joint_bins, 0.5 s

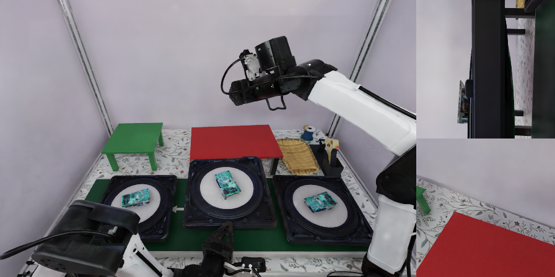R joints 40 105 117 -42 13 7, 421 -93 378, 79 37 -48, 42 -91 1, 78. L joints -97 126 52 80 -74 94, 104 -38 136, 91 -40 3, 2 -3 -100, 21. Camera -200 -4 667, 80 3 -60, 2 -100 -2

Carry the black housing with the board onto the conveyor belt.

128 128 128 128 128 128 226 128 141 128 120 129 107 0
